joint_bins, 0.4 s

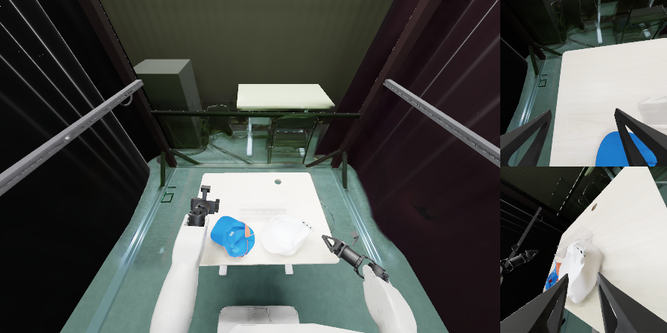R joints 23 -10 -17 89 -40 -32 45, 421 -313 114, 77 58 -27, 16 -59 -79, 41. L joints -6 9 -1 -97 0 40 1, 595 278 172, 78 5 -63, -4 -99 -13, 89. Torso joints -170. Base. Camera 158 59 913, 68 -1 -74, -1 -100 0

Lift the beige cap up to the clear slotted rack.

123 130 132 124 131 130 125 85 128 128 128 128 128 128 128 254 128 128 128 128
